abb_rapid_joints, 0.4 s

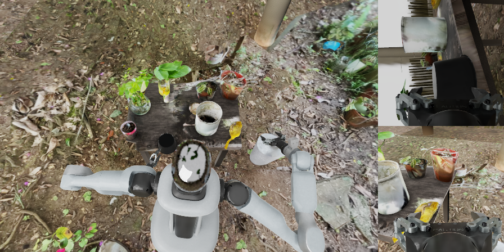R joints -130 28 103 112 64 -34 -34, 416 -452 256, 75 31 -59, 36 -93 -2, 101. L joints 72 -9 40 -120 32 33 -56, 285 218 73, 91 -37 -18, -16 10 -98, 100. Camera -169 3 1377, 46 3 -89, 11 -99 2
T_ROB_R: MoveAbsJ [-129.8,28.4,102.5,112.2,64.2,-33.8,-33.6], vmax, fine, tool0;
T_ROB_R: g_MoveTo 101.0;
T_ROB_L: MoveAbsJ [72.5,-9.1,39.8,-119.6,32.2,32.7,-56.2], vmax, fine, tool0;
T_ROB_L: g_MoveTo 100.4;

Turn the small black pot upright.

T_ROB_L: MoveAbsJ [77.2,-18.7,36.8,-112.5,32.5,34.6,-63.2], vmax, fine, tool0;
T_ROB_L: g_MoveTo 101.0;
